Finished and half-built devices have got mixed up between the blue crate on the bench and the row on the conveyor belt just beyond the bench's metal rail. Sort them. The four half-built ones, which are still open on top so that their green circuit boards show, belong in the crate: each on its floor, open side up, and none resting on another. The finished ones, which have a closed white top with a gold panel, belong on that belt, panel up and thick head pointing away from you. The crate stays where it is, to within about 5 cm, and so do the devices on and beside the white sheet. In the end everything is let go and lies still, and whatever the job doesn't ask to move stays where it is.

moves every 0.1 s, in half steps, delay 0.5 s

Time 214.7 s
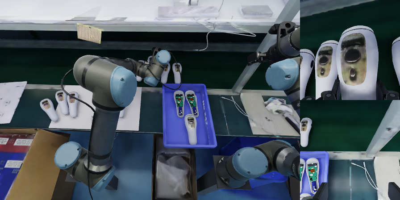C556 R620638387501590544600501497087 L500718464482580558596526495054

L500512500
L500522498502498500490
L500532498
L500534496
L500534498
L500534498
L498532498
L498534498
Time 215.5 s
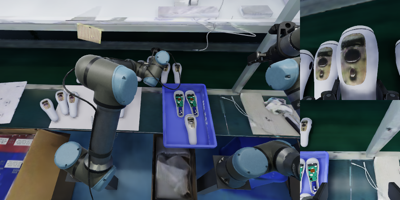C556 R620638387501590544600501497087 L501721464481579558597526496054

L498532498
L498534498
L498528498
L498526498
L498516500
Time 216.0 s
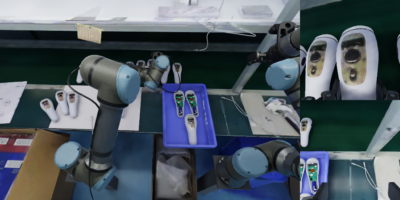C556 R620638387501590544600501497087 L501728463481579558597526496054

L498512500
L498506500500500500516
L500504500500500500516
L500494500500500500516
L502490498500500500513
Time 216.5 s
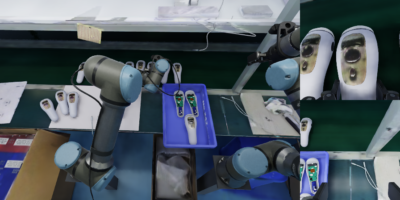C556 R620638387501590544600501497087 L501734463481579558597526496054

L508462500
L514436499
L490414501500500498500
L466412498500500494500
L432418496500500492495
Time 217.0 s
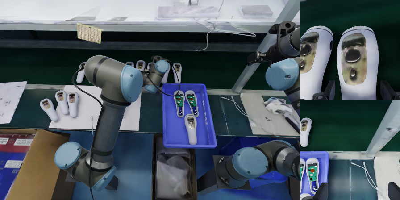C556 R620638387501590544600501497087 L501734463481579558597526496070

L419428492499500490495
L440458495500500494495
L472480497
hold
hold
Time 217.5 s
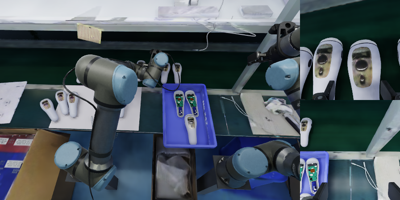C556 R620638387501590544600501497087 L497718463483580558597523496070

hold
L474506503498500498500
L410518509496500492500
L332530511493500482500
L278534499495500474500
L273526482501500472500
L306516468505500476500
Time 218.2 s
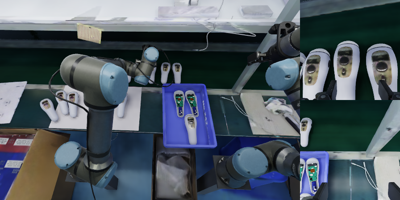C556 R620638387501590544600501497087 L489713462486580558598520496065

L372504471505500484500
L441500485504502492500
L486498497
hold
hold
